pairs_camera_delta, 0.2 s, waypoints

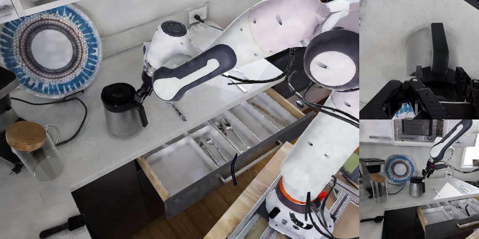R -127 -82 1033, -33 46 82, -50 66 -57, 50. Camera 936, 0 -65 -76

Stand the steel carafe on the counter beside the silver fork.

position x=-20 y=+31 z=+34 rotation rx=-0.4 ry=+0.8 rz=+0.2 grip=-1
